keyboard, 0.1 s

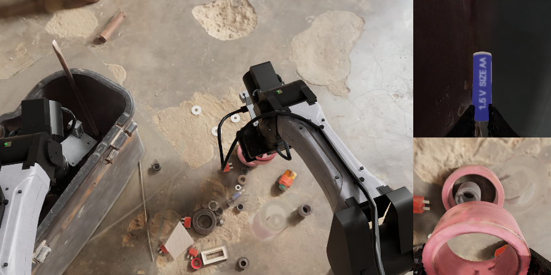R 125 785 236, 0 100 0, 95 0 32, 69. L -306 749 162, -26 96 6, 82 26 -51, 13. Camera 877, 0 95 32, 100 0 0

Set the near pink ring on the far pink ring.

R> a1 f4 w2 x11 L> f3 x13
